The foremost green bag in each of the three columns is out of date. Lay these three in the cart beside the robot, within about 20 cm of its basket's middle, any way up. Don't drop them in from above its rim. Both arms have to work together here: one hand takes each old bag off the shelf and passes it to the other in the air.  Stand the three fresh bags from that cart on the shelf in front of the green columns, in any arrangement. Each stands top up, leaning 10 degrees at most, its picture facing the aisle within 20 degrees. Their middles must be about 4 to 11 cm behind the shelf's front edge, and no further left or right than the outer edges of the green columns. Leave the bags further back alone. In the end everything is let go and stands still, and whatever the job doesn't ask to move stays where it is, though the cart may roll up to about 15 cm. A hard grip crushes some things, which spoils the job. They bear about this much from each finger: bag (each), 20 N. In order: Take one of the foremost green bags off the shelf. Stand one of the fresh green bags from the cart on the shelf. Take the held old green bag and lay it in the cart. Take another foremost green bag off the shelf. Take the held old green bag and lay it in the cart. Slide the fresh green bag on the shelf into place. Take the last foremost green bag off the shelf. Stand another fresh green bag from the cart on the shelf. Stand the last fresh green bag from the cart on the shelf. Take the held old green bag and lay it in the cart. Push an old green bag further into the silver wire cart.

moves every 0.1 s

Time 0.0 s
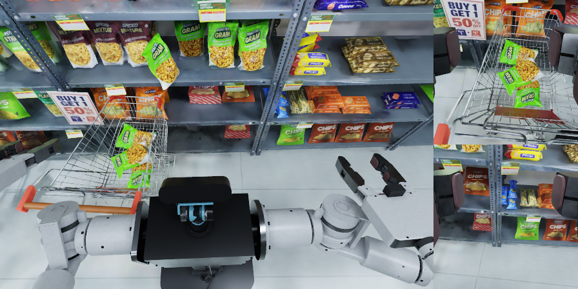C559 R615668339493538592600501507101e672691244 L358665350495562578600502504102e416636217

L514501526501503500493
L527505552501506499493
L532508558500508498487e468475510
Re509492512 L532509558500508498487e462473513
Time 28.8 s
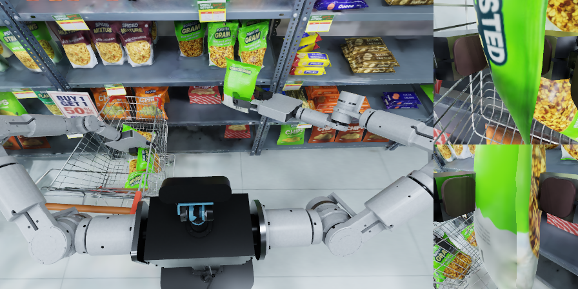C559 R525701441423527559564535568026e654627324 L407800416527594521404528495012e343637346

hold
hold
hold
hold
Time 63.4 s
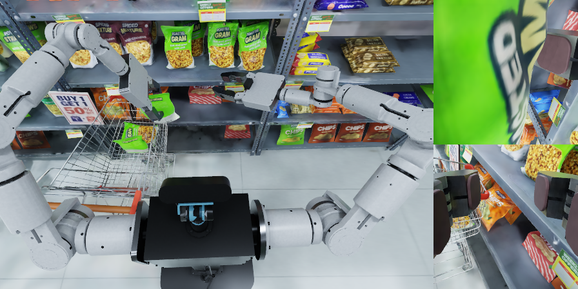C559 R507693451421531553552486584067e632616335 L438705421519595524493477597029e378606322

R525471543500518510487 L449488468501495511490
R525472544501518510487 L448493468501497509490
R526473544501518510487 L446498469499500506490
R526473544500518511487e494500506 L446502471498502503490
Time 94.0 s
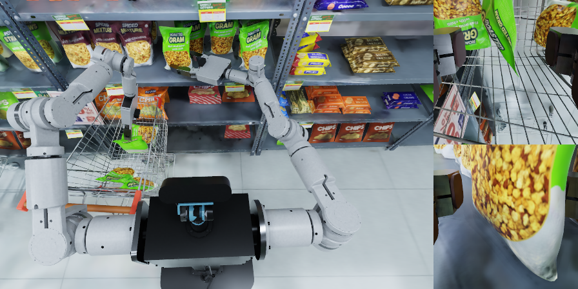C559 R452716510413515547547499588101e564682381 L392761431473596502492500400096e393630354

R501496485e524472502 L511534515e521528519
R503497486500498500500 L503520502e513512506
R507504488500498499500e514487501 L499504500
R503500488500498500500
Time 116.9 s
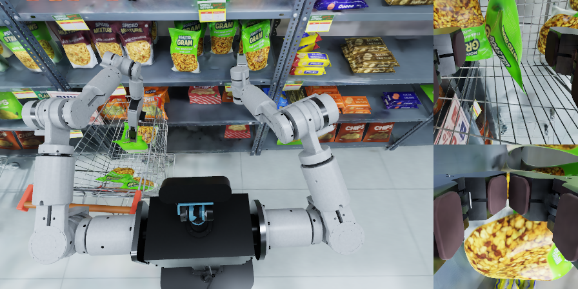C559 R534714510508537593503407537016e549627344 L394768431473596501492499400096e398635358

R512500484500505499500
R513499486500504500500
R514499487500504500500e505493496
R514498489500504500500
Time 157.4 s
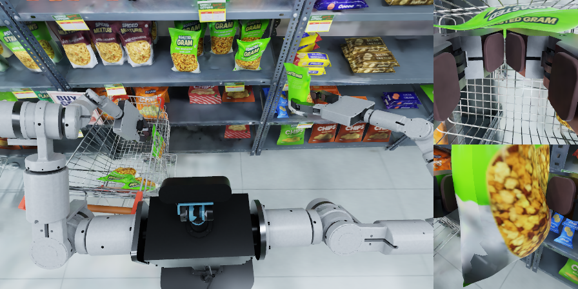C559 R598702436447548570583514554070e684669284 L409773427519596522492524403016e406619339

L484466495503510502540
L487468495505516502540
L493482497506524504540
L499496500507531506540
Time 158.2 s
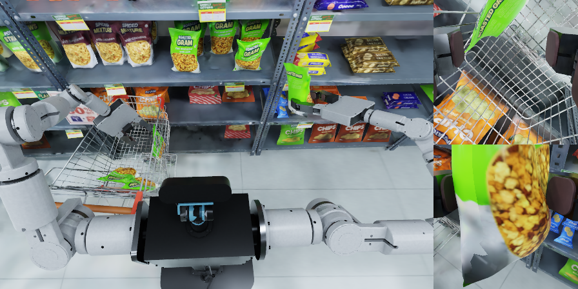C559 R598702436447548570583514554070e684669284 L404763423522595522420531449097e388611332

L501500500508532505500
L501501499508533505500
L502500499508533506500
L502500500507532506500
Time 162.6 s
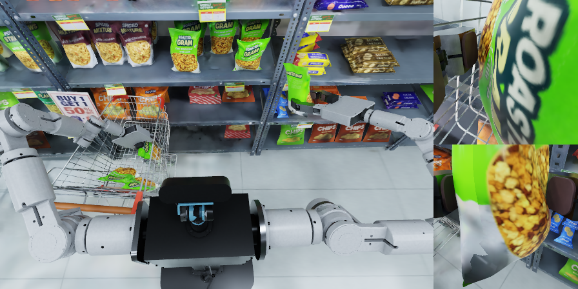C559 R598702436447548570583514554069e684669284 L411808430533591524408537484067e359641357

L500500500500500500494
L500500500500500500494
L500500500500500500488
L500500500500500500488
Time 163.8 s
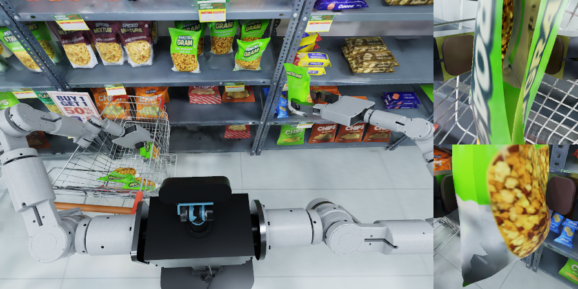C559 R598702436447548570583514554069e684669284 L411808430533591524408537484020e359640356

hold
L500500500500500500506
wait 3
L493486497
L486471494
L483465495
L482465495
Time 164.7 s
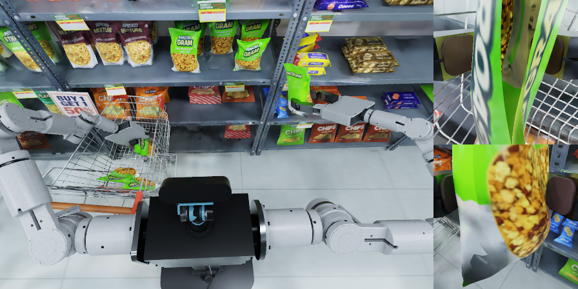C559 R598702436447548570583514554069e684669284 L406796429533591524409537484020e359632350

L483465494
L483465495
L490480498
L497495501
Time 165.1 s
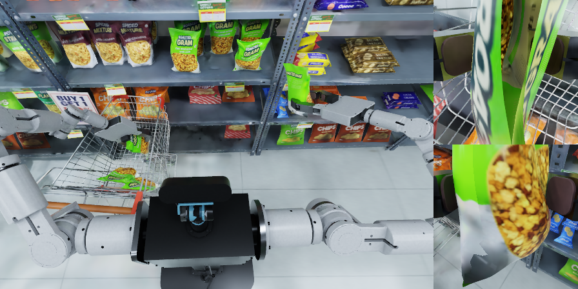C559 R598702436447548570583514554069e684669284 L400785427533591525408537484020e359624342

hold
hold
L490483497
L479467493
L476462494
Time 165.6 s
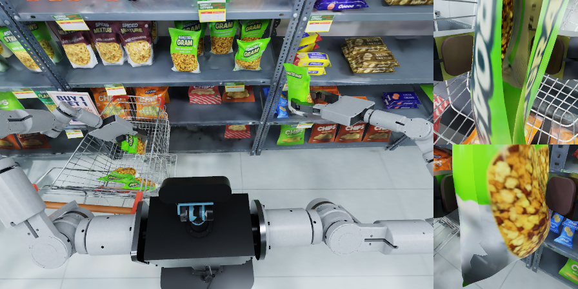C559 R598702436447548570583514554069e684669284 L396778422534591523409538484020e359620336

L476461496
L480456496501501502500
L482450498502502504500
L487443501504504506500
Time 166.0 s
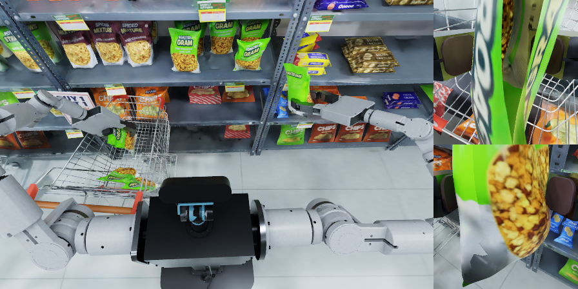C559 R598702436447548570583514554069e684669284 L388758420530592524407534487020e362612325

L491438502504504508500
L493437503504505509500
L494437504505506509500e522484470
L504438506507507510500e524486471
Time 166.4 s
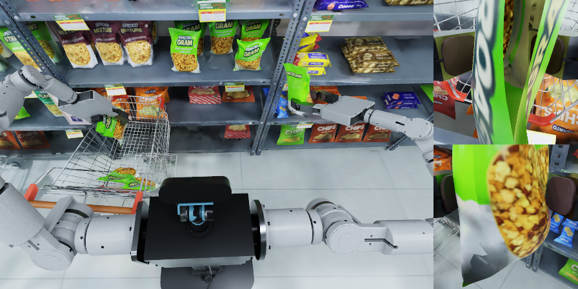C559 R598702436447548570583514554069e684669284 L385732420520594527402521496020e374604313

L514439509508510511500
L530449512508513513500
L542459516509515514500
L552470517509517513500
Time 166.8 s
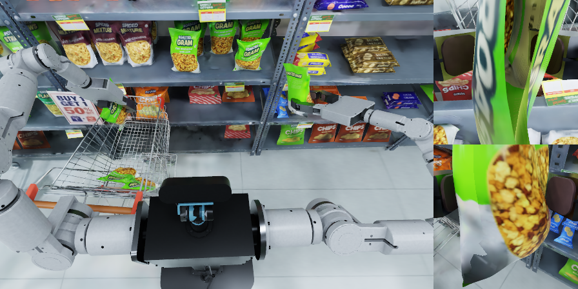C559 R598702436447548570583514554069e684669284 L399712426508593535402502517020e391601305

L555477518509518512500
L556481518508518512500
L557481518508517512500
L557484518509517512500
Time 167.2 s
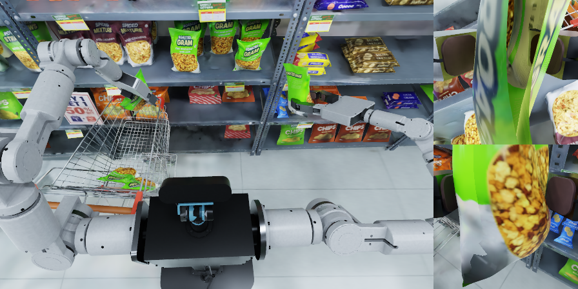C559 R598702436447548570583514554069e684669284 L423702435502589546411480542020e406602304

L558487519509518512500
L557491519508519512500e521506505
L555494519508518511500e516506508
L556497519508518510500
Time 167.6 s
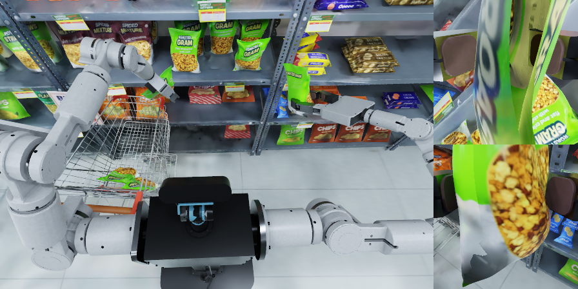C559 R598702436447548570583514554069e684669284 L447698445500583556431459560020e416604306

L555500520508519510500
L554503520508519510500
L554504520508518510500
L554504519507518510500e511511521
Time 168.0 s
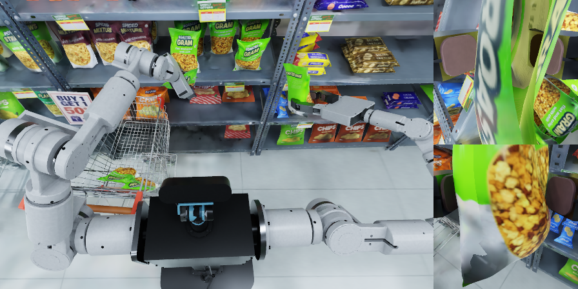C559 R598702436447548570583514554069e684669284 L470699455504576565459442570020e424609312

L554505520507518510500e508512525
L556505520507519509500
L554505520507519510500
L554505520508518510500
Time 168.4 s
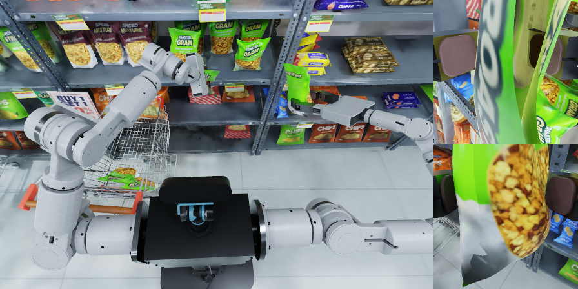C559 R598702436447548570583514554069e684669284 L493700466512569571490430570019e428615322

L555505520508518509500
L530505510503510505500e503512519
L507503502e497503509
hold
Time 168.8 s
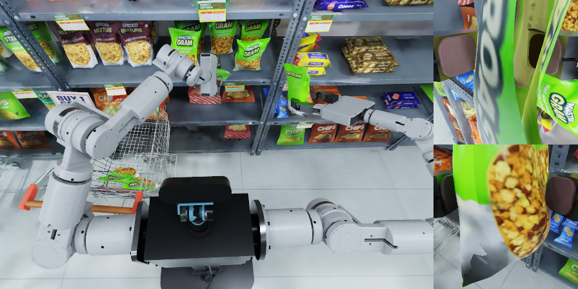C559 R598702436447548570583514554069e684669284 L504702470517568572504427568019e431620328

hold
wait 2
L501506511501501501500
L502513522501502501500
L504517523500503501500
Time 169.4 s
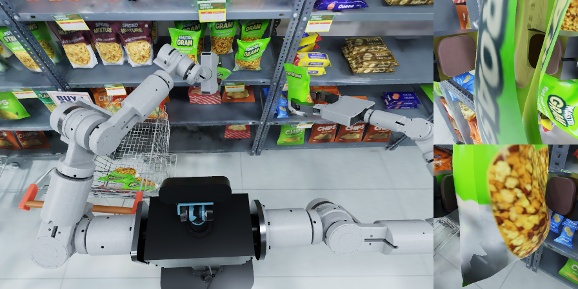C559 R598702436447548570583514554069e684669284 L505704475518567572506426567019e431623333

L503517524
L502516522499502500500
L501516520e496518524
L500515513
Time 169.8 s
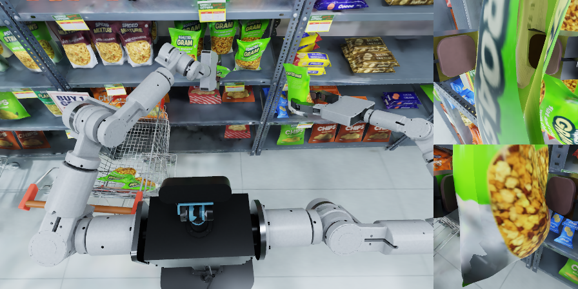C559 R598702436447548570583514554069e684669284 L504711485519567572508426567019e430630342

L501513507
L500505501500500501540
L499499497500500501540
L500497497500500500514
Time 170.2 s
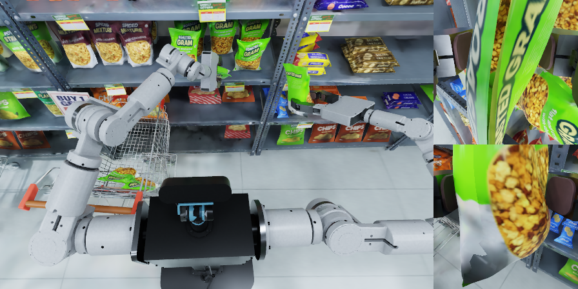C559 R598702436447548570583514554068e684669284 L505711486519567572508426567057e430632343

L499497497
L499497497e494496500
L499498498e494496501
L501493500500501500517
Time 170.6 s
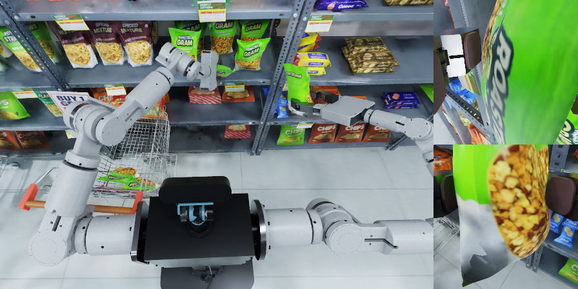C559 R598702436447548570583514554068e684669284 L504710485519567572509426567062e429630343

L500486502500500500516
L501484502500500499519
L502484502501500500515
L500485501500500500519
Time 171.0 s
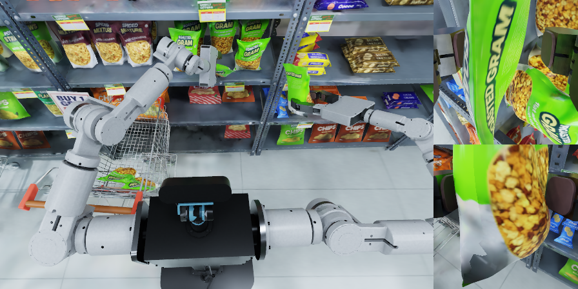C559 R598702436447548570583514554068e684669284 L504704486519567572509426566092e429631344

L500484502500500500515
L501482505501500500500
L501480507502500499500
L500481507502500499500
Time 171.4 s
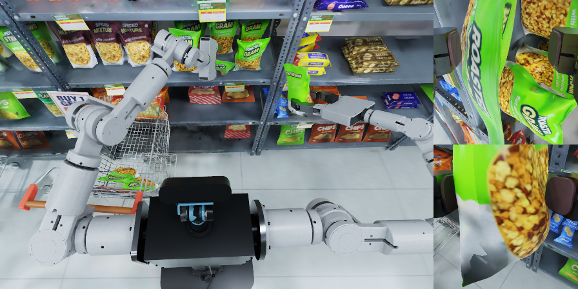C559 R598702436447548570583514554068e684669284 L504695488519565573508424565101e429632344

L500483507502500500500
L500485508
L501488508502500500500
L501489509
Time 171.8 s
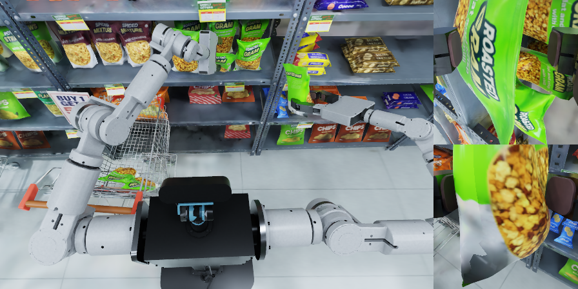C559 R598702436447548570583514554068e684669284 L504689491520563575508423563101e430634346

L500489508501500500500
L501493505
hold
hold
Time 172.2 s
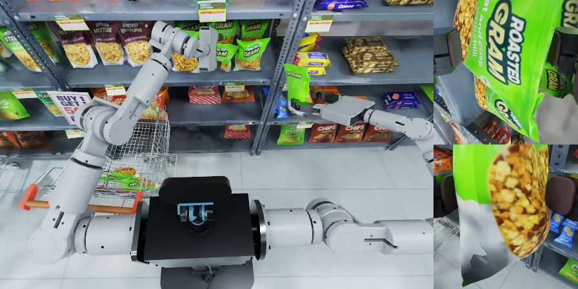C559 R598702436447548570583514554068e684669284 L504686493520563575507422562101e431636347

hold
hold
hold
L500499505
L501497509501500499500
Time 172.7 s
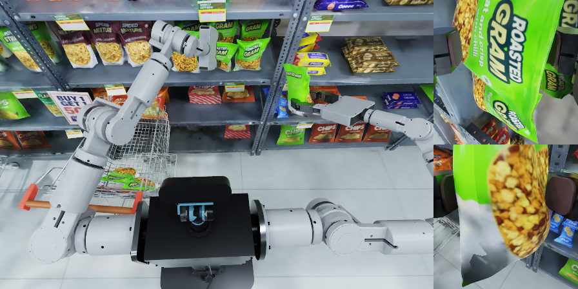C559 R598702436447548570583514554068e684669284 L504686494520562576507422562101e432638348

L502498509e502508505
L500498509501500500500
L501499509
L501499508501500500500
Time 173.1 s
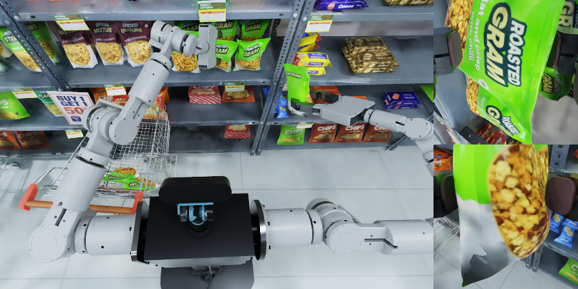C559 R598702436447548570583514554068e684669284 L504685498521561577507421561101e432641350

L501499505
hold
hold
hold
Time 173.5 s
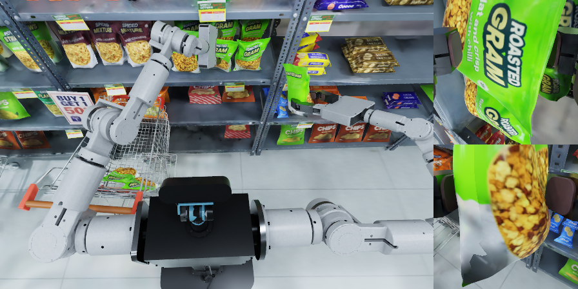C559 R598702436447548570583514554068e684669284 L504685498521560577507421560101e432642351

L501499502501500500500
L501499505502500499500
L501500506
L500500505502500500500
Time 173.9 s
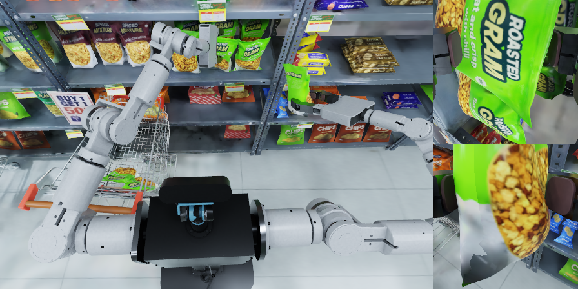C559 R598702436447548570583514554068e684669284 L505684501522558579506419558101e432642351

L501500505e497493496
L500499504502500500500
L503501502e498495496
hold
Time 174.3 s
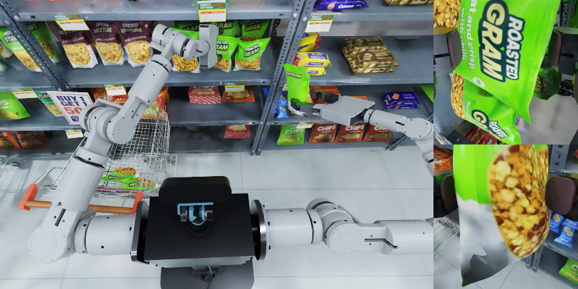C559 R598702436447548570583514554068e684669284 L505684503522555580506417556101e431640350

L498500501
hold
hold
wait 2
L499497497
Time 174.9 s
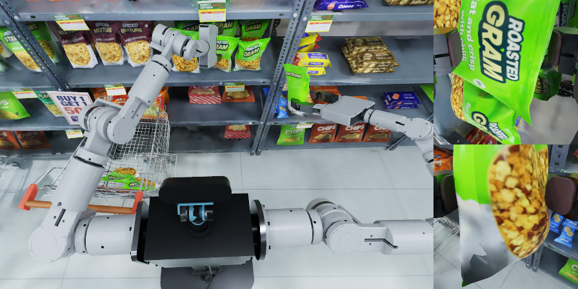C559 R598702436447548570583514554068e684669284 L505684502522555580506417555101e431640350

L498494495
L498492494
L498491494
L498490492
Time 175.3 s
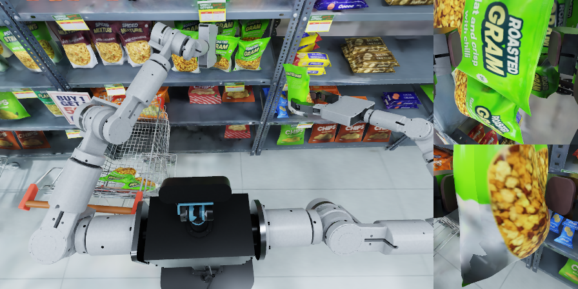C559 R598702436447548570583514554068e684669284 L504681500521556580507417556101e430636347

L497490490
L496489489
L496488489
L498493494
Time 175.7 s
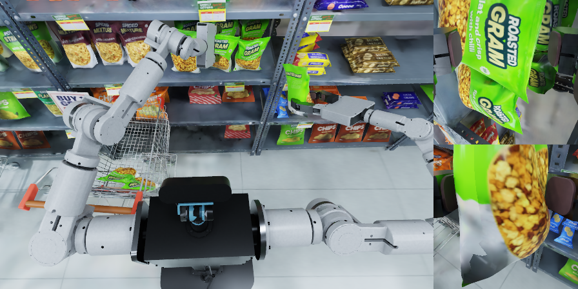C559 R598702436447548570583514554068e684669284 L503677495521556580507417556101e428630343

L500498498
hold
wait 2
L495500483
L490501467
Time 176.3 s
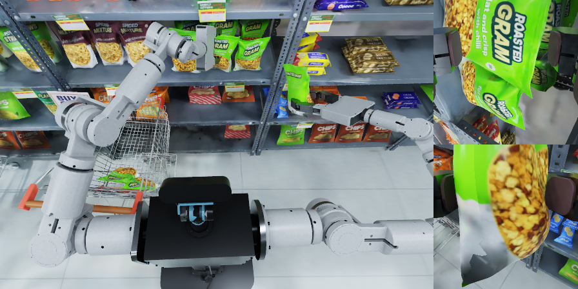C559 R598702436447548570583514554068e684669284 L502678490521556580507417556101e426624338

L484500461
L480497462501499500500
R501500500500500500490 L471498462500497500500
L464499463500496500500
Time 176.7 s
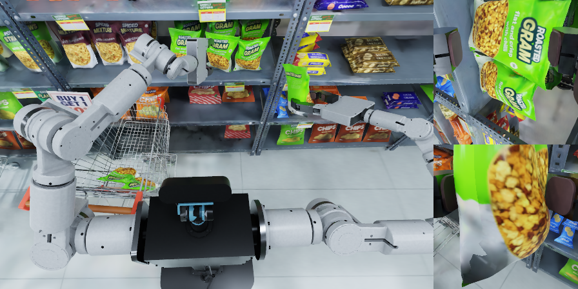C559 R598702436447548570583514554068e684669284 L493679473519556580505418557101e419610320

L462499464501496500500
L461499464501496501500
L461498465500496500500e478483462
L461499465500496500500e477486463
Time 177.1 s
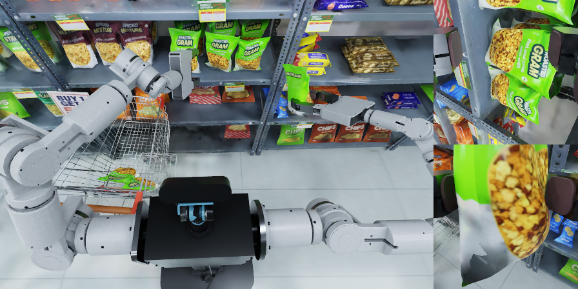C559 R598702436447548570583514554068e684669284 L476679457514556582501418557101e412602304

L479499480
L496497495
hold
hold
R473504501503495501490
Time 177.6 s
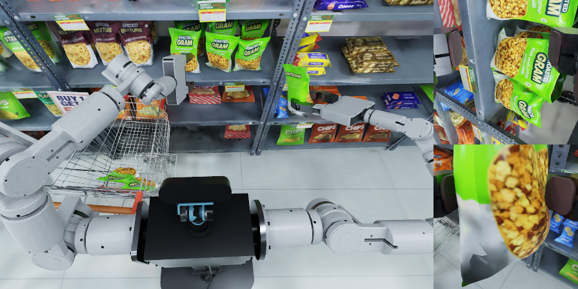C559 R596701437446546570582514555068e684668285 L473680453513556582501418557101e410600298

R446509502505490501490
R439514501504489501490
R439513502504489501490
R439514502504489501490
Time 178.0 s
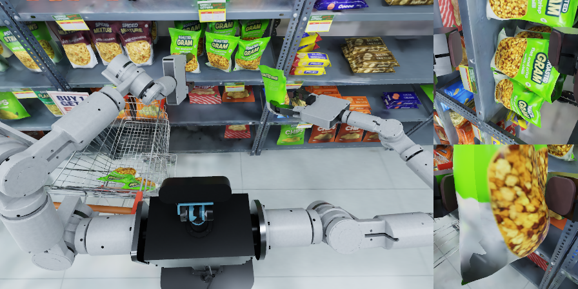C559 R570704437434539564572509569068e682664295 L473680453513556582501418557101e410600298

R438515501504488502490
R438515500503488502490
R439517501503489501490
R437515501504489501490
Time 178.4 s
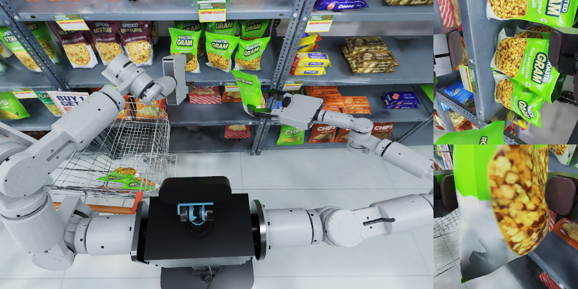C559 R544710437422534553558505582068e679661314 L473680453513556582501418557101e407600299

R437515500503489502490
R436512500504489502490 L480493487490507498500
R436513500505490502490e484517556 L460485474481514496500
R437513500505490502490e481523554 L452479474478514492500
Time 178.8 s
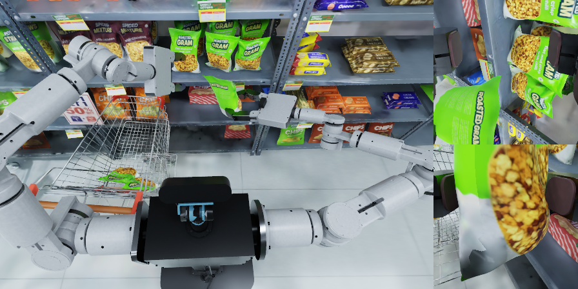C559 R517714437414529541543499590068e672666337 L462676445525569568508429570101e384600307

R436512500505489502490 L456480472477515492500e421521544
R436511501504488502490 L456482473477515493500e450525546
R437511502505488501490 L455482474478514493500
R442506504505489501490 L469498482481512495500
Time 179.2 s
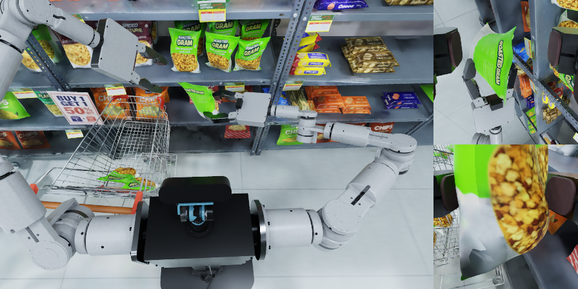C559 R491719437407524528527494596068e658675358 L444669432545583534520454586101e363609324

R448501505504490501490e458494541 L484514490484510496500
R453499507504490501490e455486536 L503530499491505498500
R454496508505490501490 L519538508
R474498504503495500490 L512522502
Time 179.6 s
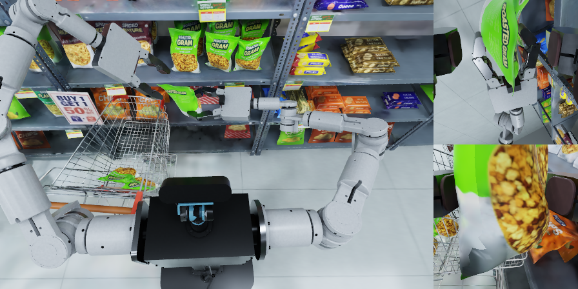C559 R472718439404521516514488598069e641673372 L447680431549584521526463589101e364616335

R493500500e492495504 L502506499
hold
hold
hold
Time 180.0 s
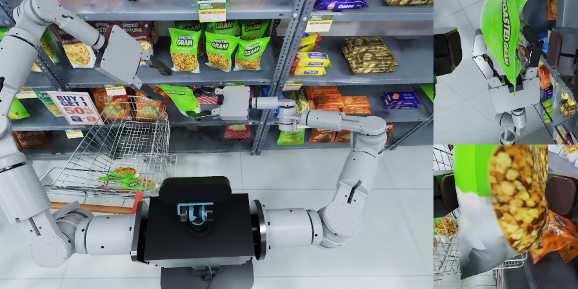C559 R471719440404521516514488598069e639672373 L447681431549584521526463589101e365617337

hold
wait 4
L506510511494501498500
L512520523487502497500
L515529519490501499500
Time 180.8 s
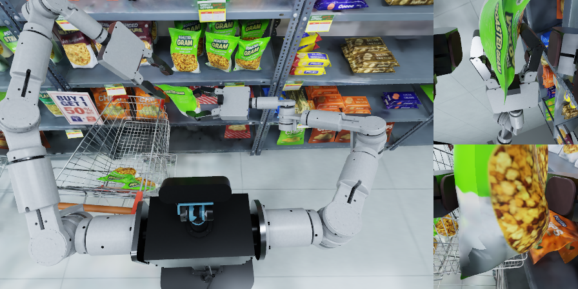C559 R471719439404521516514488598069e639672373 L449686437552585511526472592101e373624349

L519532511496500499500
L517529504
L517529501
L517529500
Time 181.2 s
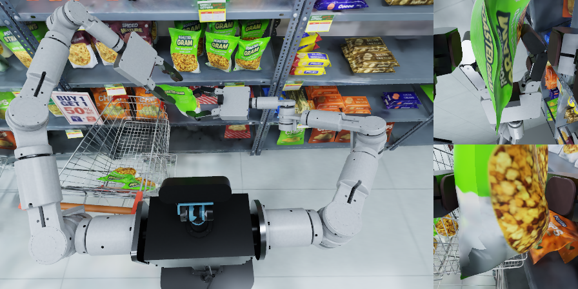C559 R471719439404521516514488598069e639672373 L457698440553584510526473593101e375628353

L516528501e502499499
L516528501e505499499
L514530502
L509517500500500501493
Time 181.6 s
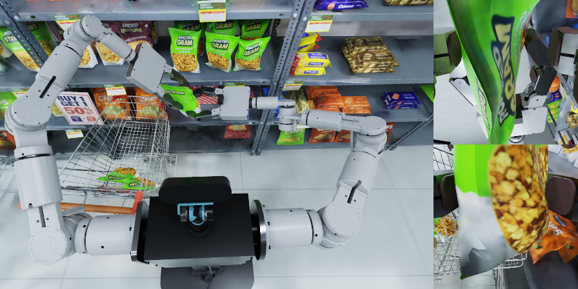C559 R471719440404521516514488598068e639672373 L464709441553584509526474593098e375629354

L503505499500500500493
L501502500500500500487
L501502500500500500493
L501501500500500500487
